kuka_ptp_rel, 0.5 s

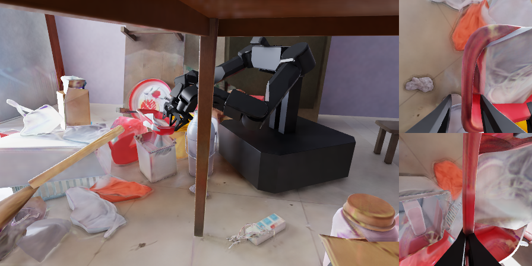R joints -63 15 60 -75 12 61 39, 593 -29 376, 63 18 -76, 62 47 63, 2. L joints 53 -17 -47 80 72 67 -62, 580 105 369, 39 -30 -87, 36 -82 44, 35. Camera 834 1159 731, -32 -88 -34, -94 34 0

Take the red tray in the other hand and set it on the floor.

R: PTP_REL {A1 0.00, A2 0.01, A3 0.00, A4 -0.03, A5 0.02, A6 -0.01, A7 -0.12}
R: GRIP(0.0)
L: PTP_REL {A1 -0.25, A2 0.34, A3 0.20, A4 -0.73, A5 -0.14, A6 -0.79, A7 0.48}
L: GRIP(0.0)
